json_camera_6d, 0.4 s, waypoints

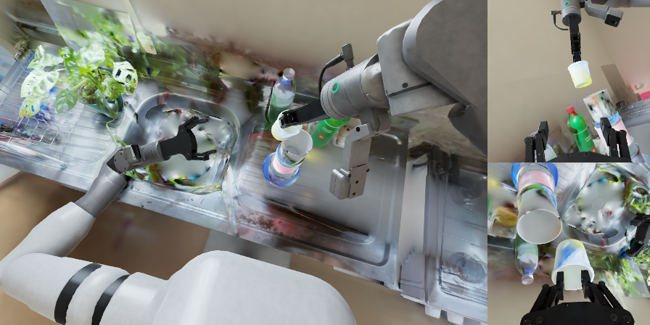R 95 -80 463, -28 3 96, -93 23 -27, 22. L -88 -62 565, 89 -21 -41, 25 97 5, 69. Camera 923, 0 -31 -95
{"right": {"position": [0.095, -0.080, 0.463], "rotation": [0.230, 0.972, 0.037, -0.933, 0.231, -0.275], "gripper": 0.022}, "left": {"position": [-0.088, -0.062, 0.565], "rotation": [-0.382, 0.143, -0.913, 0.250, 0.967, 0.047], "gripper": 0.069}}

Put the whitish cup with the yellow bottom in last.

{"right": {"position": [0.126, -0.072, 0.472], "rotation": [0.237, 0.966, -0.103, -0.970, 0.230, -0.074], "gripper": 0.037}, "left": {"position": [-0.087, -0.062, 0.565], "rotation": [-0.382, 0.144, -0.913, 0.250, 0.967, 0.048], "gripper": 0.070}}
